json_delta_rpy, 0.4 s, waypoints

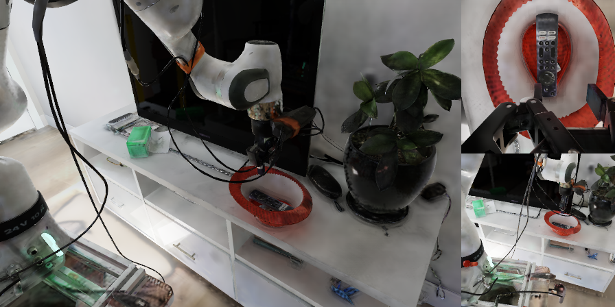R 469 -363 185, 0 -1 -100, -97 23 0, 50. Camera -173 -640 685, 72 44 -54, 48 -88 -8

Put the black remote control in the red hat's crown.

{"arm": {"position": {"x": -21.8, "y": 13.2, "z": 31.1}, "rotation": {"roll": 0.3, "pitch": -0.1, "yaw": 1.1}, "grip": 0.57}}
